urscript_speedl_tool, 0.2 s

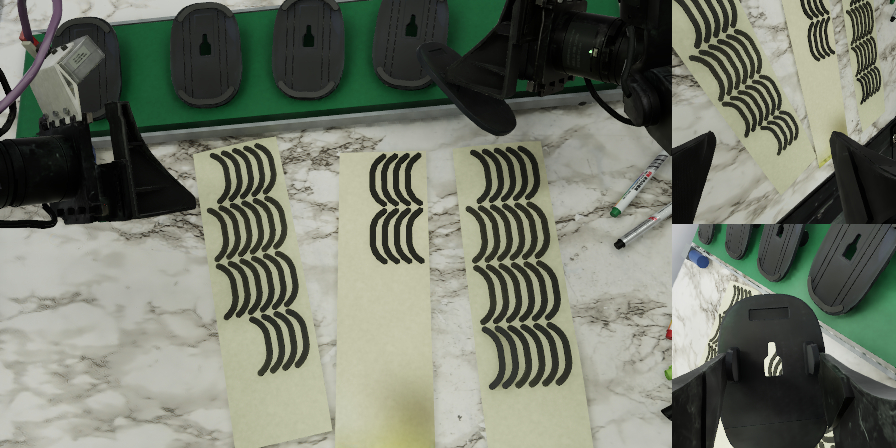R 79 702 463, -81 34 49, 58 63 52, 66. L -239 686 320, 64 66 40, 76 -59 -25, 86. Camera 852, -9 92 38, 100 9 0

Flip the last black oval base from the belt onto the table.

speedl(in_tool([-0.050, -0.079, 0.037, 0.13, 0.23, 0.65]), a=5) # right
rq_move(107) # right
speedl(in_tool([-0.046, 0.089, 0.051, -0.40, 0.22, -0.45]), a=5) # left
rq_move(0) # left
